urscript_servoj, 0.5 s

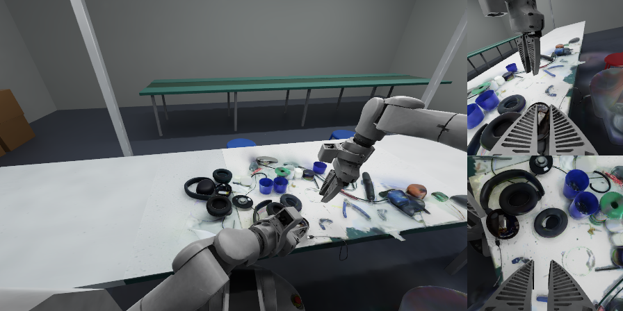R joints -15 -65 -73 -95 7 -37 77, 296 -302 90, 8 20 -98, 98 -18 5, 29. L joints 87 22 47 -133 7 49 -12, 172 -183 78, 57 -69 -45, -82 -52 -25, 21. Base. Camera -237 26 578, 86 1 -51, 2 -100 0
servoj([-0.2652, -1.1331, -1.2680, -1.6521, 0.1278, -0.6451, 1.3375]) # right
rq_move(193) # right
servoj([1.5182, 0.3889, 0.8153, -2.3149, 0.1307, 0.8601, -0.2133]) # left
rq_move(211) # left
set_base([0.000, 0.000, 0.0000])

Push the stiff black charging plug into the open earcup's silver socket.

servoj([-0.1357, -1.0961, -1.4622, -1.6326, 0.0949, -0.5225, 1.3425]) # right
rq_move(194) # right
servoj([1.5180, 0.3724, 0.8402, -2.2769, 0.1410, 0.8330, -0.1954]) # left
rq_move(212) # left
set_base([0.000, 0.000, -0.0003])
